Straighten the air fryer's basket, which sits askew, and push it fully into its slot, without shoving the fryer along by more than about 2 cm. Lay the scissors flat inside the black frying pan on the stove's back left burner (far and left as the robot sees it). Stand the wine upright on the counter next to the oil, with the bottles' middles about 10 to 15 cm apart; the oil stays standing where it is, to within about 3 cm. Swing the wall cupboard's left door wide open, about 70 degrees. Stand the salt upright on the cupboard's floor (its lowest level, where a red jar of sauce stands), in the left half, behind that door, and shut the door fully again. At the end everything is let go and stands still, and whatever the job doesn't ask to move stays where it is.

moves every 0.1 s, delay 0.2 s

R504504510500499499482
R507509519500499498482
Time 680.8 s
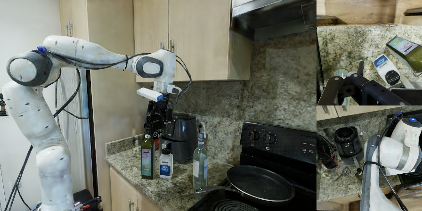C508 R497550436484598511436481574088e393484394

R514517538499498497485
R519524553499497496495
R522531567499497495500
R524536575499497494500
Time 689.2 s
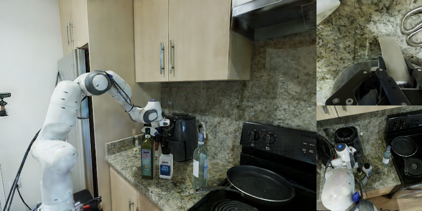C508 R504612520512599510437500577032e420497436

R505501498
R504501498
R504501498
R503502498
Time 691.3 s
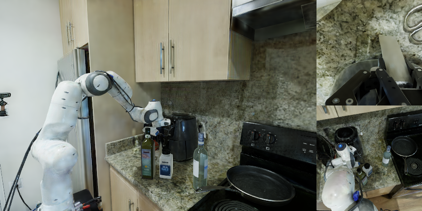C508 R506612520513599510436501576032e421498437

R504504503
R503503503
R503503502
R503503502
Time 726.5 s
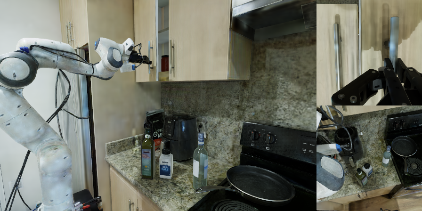C508 R481463513574521564435499576013e369489388

R399499494500502498490
R401500503500502498490
R403500509500502498490
R407500517500502499490
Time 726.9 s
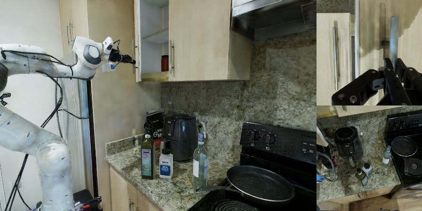C508 R456462509577522560439499579013e352498380

R410500523
R415500529500501500490
R420501534500502501490
R432501536
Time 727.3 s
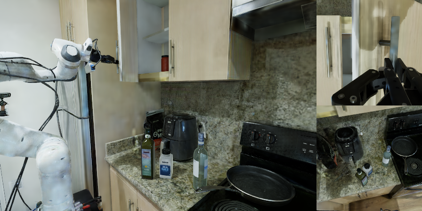C508 R430462512579519558441501581013e341506378

R442501536499503502490
R459501531499502502490
R472501525499503503490
R488501517498502503490
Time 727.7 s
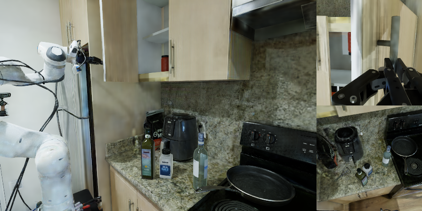C508 R409462521581518557442501582013e336510382

R498501510498502503490
R504501506498501503490
R506501505498501503490
R506502505498501503490
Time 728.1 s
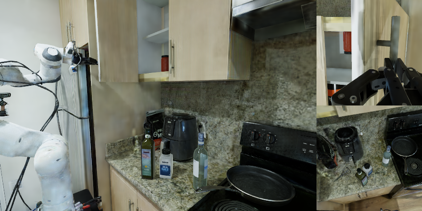C508 R404462524581517556443500583013e335510385

R506501505498501503490
R506501505498501503490
R507501505498501503490
R507501505498501503490
R507501505498501503490
R507501505498501503490
R507501505498501503490
R507501505498501503490
R507501505498501503515
R507501505498501503515
R507500505499500503515
